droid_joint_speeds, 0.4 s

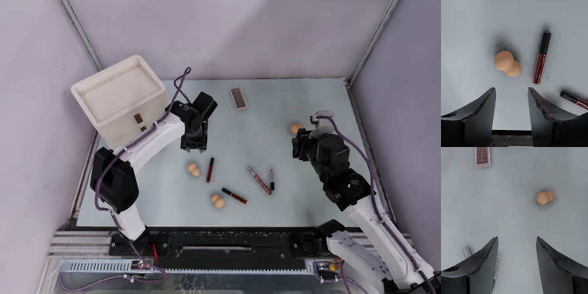R joints 25 43 42 -20 16 8, 276 -226 238, 94 13 -33, 12 -99 -4, 43. L joints -35 101 89 -63 -14 -30, 303 121 140, 34 4 -94, -4 -100 -6, 35. Camera -175 7 949, 51 3 -86, 1 -100 -2

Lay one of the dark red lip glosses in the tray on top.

[-0.54, -0.24, 0.02, -0.21, -0.34, -0.15, 0.51, -0.11, 0.21, -0.05, 0.16, 0.14, -0.01, 0.59]
